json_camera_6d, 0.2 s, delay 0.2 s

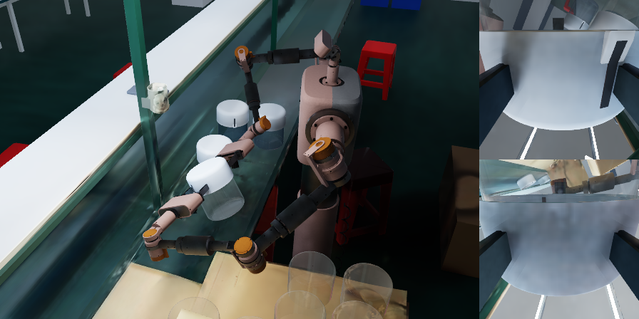R -72 26 1881, -46 52 -72, 77 -18 -61, 69. L -153 112 1749, 46 -46 76, -79 18 59, 69. Camera 1360, 0 -83 -56
{"right": {"position": [-0.072, 0.026, 1.881], "rotation": [0.447, 0.836, 0.318, 0.770, -0.178, -0.613], "gripper": 0.069}, "left": {"position": [-0.153, 0.112, 1.749], "rotation": [0.408, 0.870, 0.277, -0.789, 0.183, 0.587], "gripper": 0.069}}

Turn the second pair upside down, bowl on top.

{"right": {"position": [-0.076, 0.021, 1.873], "rotation": [0.301, 0.791, 0.534, 0.861, 0.015, -0.508], "gripper": 0.066}, "left": {"position": [-0.152, 0.109, 1.748], "rotation": [0.179, 0.922, 0.343, -0.870, -0.015, 0.493], "gripper": 0.066}}
